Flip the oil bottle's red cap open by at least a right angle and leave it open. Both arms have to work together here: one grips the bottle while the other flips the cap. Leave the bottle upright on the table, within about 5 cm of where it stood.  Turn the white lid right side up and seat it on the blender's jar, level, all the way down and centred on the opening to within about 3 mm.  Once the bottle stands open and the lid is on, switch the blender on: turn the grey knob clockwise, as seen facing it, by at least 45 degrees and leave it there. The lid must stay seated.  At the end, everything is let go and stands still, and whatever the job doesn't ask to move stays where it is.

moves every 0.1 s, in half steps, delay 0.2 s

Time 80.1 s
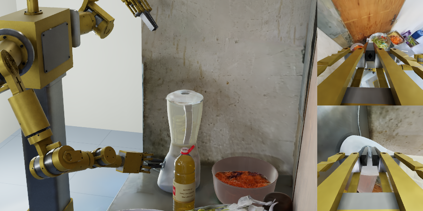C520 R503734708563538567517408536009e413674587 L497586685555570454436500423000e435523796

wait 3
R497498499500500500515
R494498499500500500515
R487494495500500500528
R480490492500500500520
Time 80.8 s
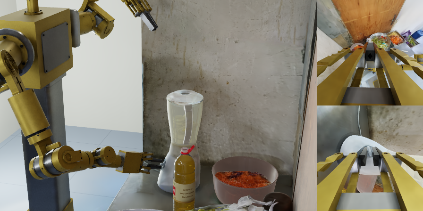C520 R502734708563538567518408536018e413675586 L497586685555570454436500423000e435523796

R479490490500500500512
R487494495
R482484488500500500519
R475472481500500500519
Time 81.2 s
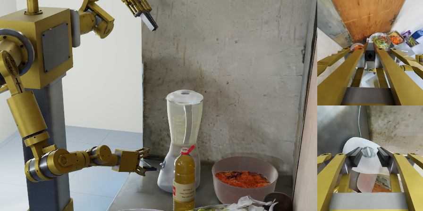C520 R498733706563539567518408536041e409675582 L497586685555570454436500423000e435523796

R466470475500500500522
R459470475499500498512
R474484486500498500507
R491498494
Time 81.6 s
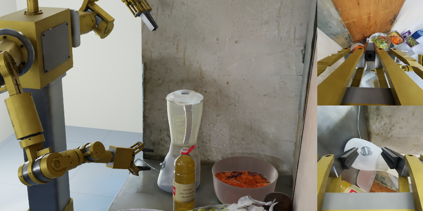C520 R492726702564538567518408536068e406675578 L497586685555570454436500423000e435523796

hold
hold
hold
hold
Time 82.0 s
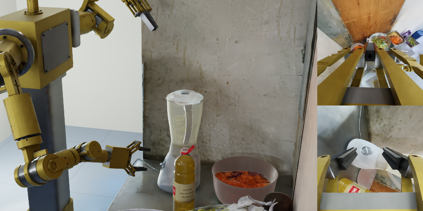C520 R491726701563539567518408536069e404675575 L497586685555570454436500423000e435523796

L500500500500500500540
L500500500500500500540
L500500500500500500540
L500500500500500500540
L500500500500500500527
L500500500500500500514
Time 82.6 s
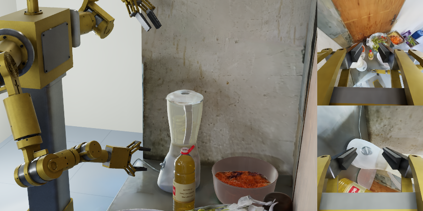C520 R491726701563539567518408536069e404675575 L497586685555570454436500423056e435523796

hold
hold
hold
hold
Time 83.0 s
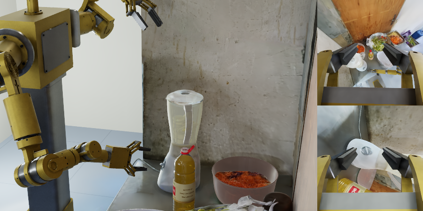C520 R491726701563539567518408536069e404675575 L497586685555570454436500423069e435523796

hold
hold
hold
hold
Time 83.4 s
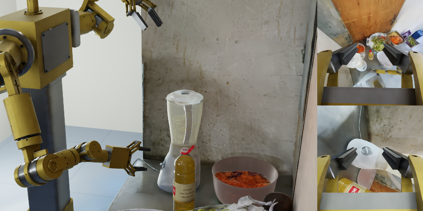C520 R491726701563539567518408536069e404675575 L497586685555570454436500423069e435523796

hold
hold
hold
hold
